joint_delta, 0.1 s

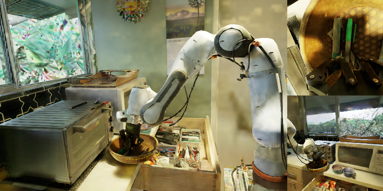R joints -19 12 16 -130 -12 159 -75, 602 -32 264, 27 -4 -96, -95 15 -27, 21. Camera 190 756 741, 36 -90 -22, -93 -36 -5

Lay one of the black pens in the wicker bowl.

R494480508496516486488501
